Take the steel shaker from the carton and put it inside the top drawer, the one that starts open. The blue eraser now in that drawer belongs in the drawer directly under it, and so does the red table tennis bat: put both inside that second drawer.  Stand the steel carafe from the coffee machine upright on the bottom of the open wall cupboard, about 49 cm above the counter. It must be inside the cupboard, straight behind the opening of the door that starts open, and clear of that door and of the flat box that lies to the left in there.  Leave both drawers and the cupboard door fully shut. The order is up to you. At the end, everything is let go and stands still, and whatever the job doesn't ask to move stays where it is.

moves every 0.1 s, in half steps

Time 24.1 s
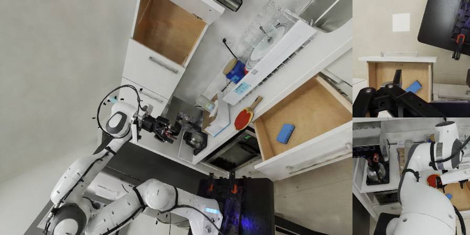C509 R427537394511593464412526540087e325473345

R488516530510504508466
R477532560520508519466
R461554605534514532470
R454568637546520541480
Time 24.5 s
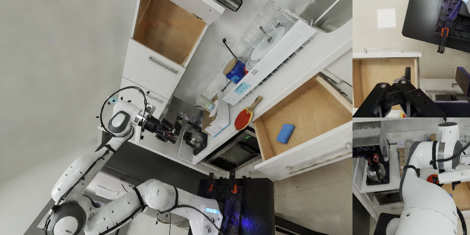C509 R421542402500597474411512545059e328472346

R452576657551524545490
R451578664552524548500
R451578664551526549500
R449580663551526549500
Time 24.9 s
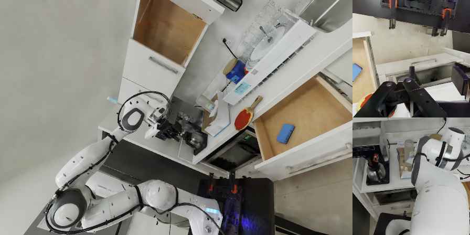C509 R412554426474596503418476552054e339467349

R449580663551526549500
R448582660553524550500
R451582659553522548500
R453584658553522548500
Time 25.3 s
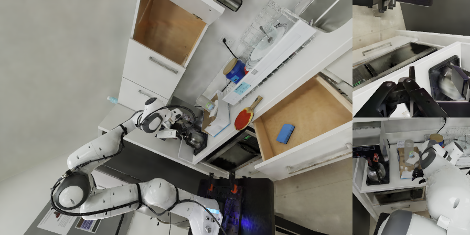C509 R402565451451580533437441550054e352463357

R458586658550522547500
R464590658547522543500
R471594657546520541500
R477600659543520537500
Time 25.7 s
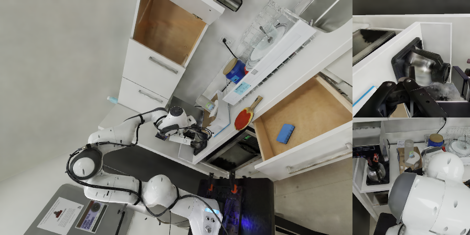C509 R393576474439552559462415536054e367462376

R482600662543518537500
R484600667545516538500
R480598663546514536500
R470598659546514536500
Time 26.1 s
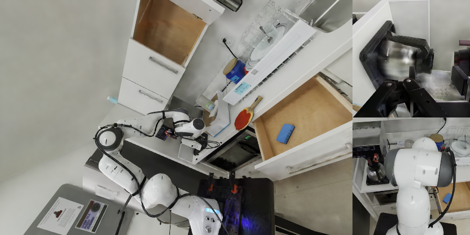C509 R387587497438523575485403517054e378470408

R458586643536510528500
R454572626529508523500
R458546601522506516500
R465522583519506512500
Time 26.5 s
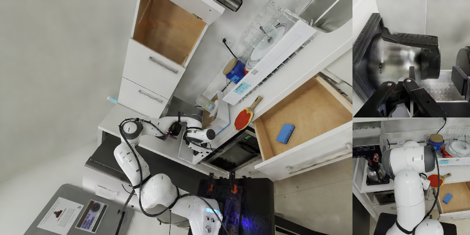C509 R377599514439506579498400506054e382485429

R486504555514506508500
R500494530511504505500
R511488515508504501500
R513486510506504500500
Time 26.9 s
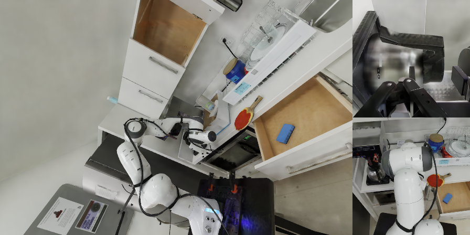C509 R375601519439502579500400503054e383488433

R511486509506504500500
R510488508506502500500
R506490507
R505494504
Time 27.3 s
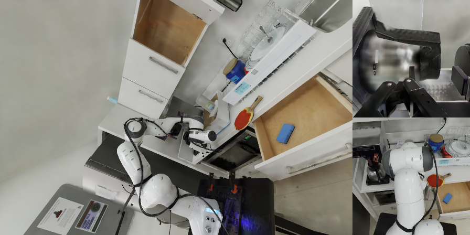C509 R376599519440501580500400501054e383488433

hold
hold
hold
hold
R476502512
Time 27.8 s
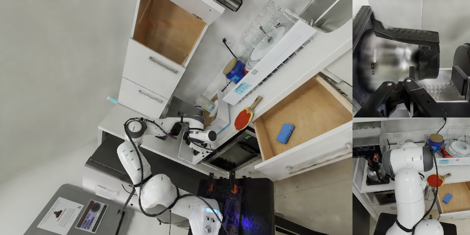C509 R376599520440500580500400500054e383489433

R452502521
R433502531
R422504532
R425510529495500496500
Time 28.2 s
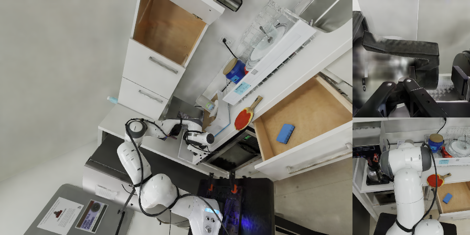C509 R368597525440496580502400497054e381489434

R432512523493500495500
R440512520493500495500
R443512517493500495500
R444510515493500495500
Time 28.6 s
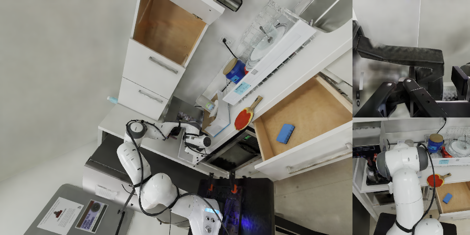C509 R359597529441496580503400497054e378489435

R441510517493500495500
R447510513493500495500
R453510509492498494500
R477506497492498492500
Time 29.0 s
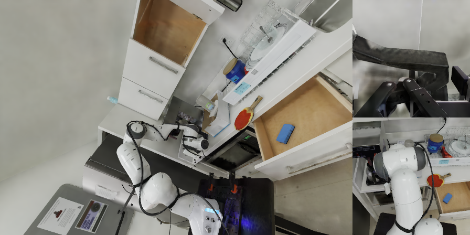C509 R353598531441496581503400497054e376489436

R498500488494500493500
R522490479494502493500
R538484470493502495500
R534482471493502495500
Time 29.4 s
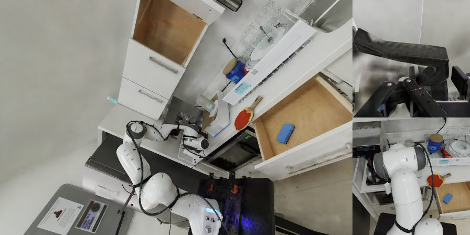C509 R356598531442497582502400497054e376489436

R520484472493500495500
R504486476494498498500
R494490478494496498500
R491492479493494497500
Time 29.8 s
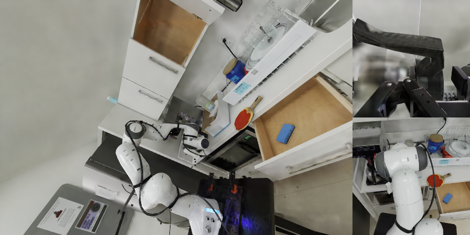C509 R358597530443497582501400497054e377487434

R491492479494494498500
R494492482494496498500
R498494488494498498500
R498498495
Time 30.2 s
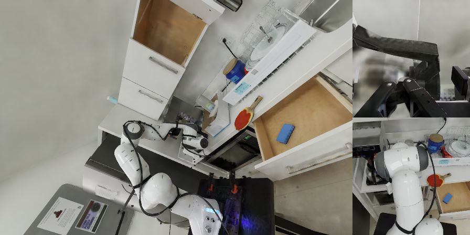C509 R358596528442499581500400499054e376485433

hold
R497502501
R497504503
R498506504
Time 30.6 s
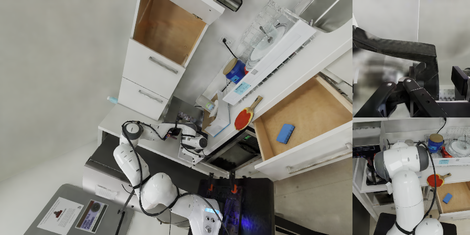C509 R357595527442500581500400500054e376484432

R499504502
R501504503
R501504503
R501504503
R501504503
R497504503500490500500
R494504504500480500500
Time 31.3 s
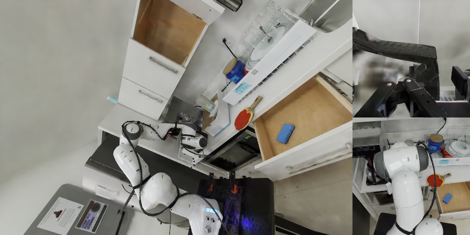C509 R356595527440501580500400500054e376485432

R483504519500482500500
R476504536502488501500
R466506544502494501500
R458510548
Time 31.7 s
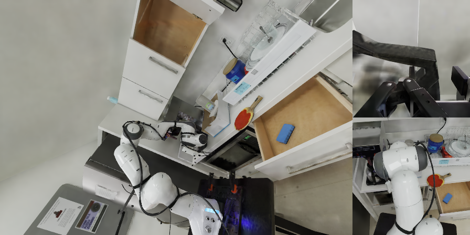C509 R354595530435501576499400500054e375486433

R469510539
R479508530
R490506520
R495506513
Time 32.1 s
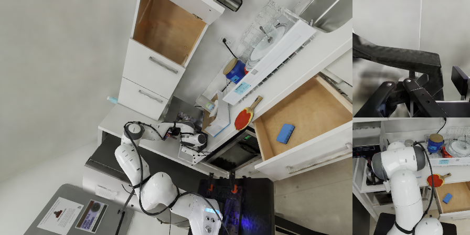C509 R351595532434501575498400500054e374487435

R497504512500502504460
R497504512500502504460
R497504512501502503460
R497500507501502503460
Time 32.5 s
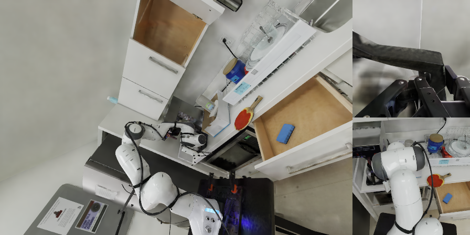C509 R351596534434501575500400500031e374487435

R498500504502500501468
R499500502502500501469
R499500502502500501469
hold
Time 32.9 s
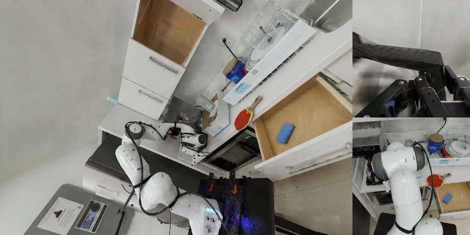C509 R351596534434500575500400500031e374487435

hold
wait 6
R497482497
R493464491
R474460452
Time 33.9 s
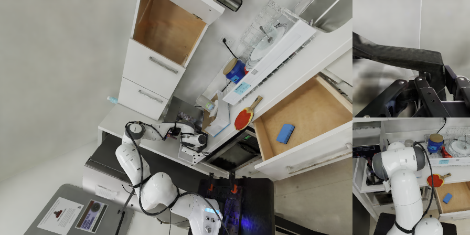C509 R350596534434500575500400500031e374487435

R456454414
R439446362
R428438314
R457422282
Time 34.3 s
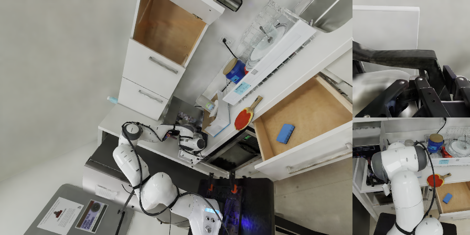C509 R345594523435500576498400499030e374483430

R485412262496498505490
R542396279
R598368318508504501490
R632350351513504501490
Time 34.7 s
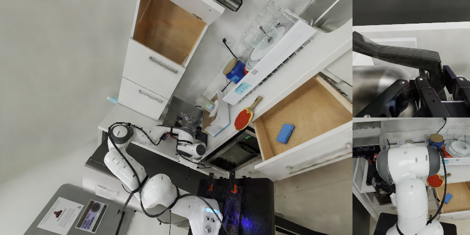C509 R351590494433505574498400506029e376472415

R640342372514506504490
R638332393513506505490
R627328408513504505472
R621316434515514506472
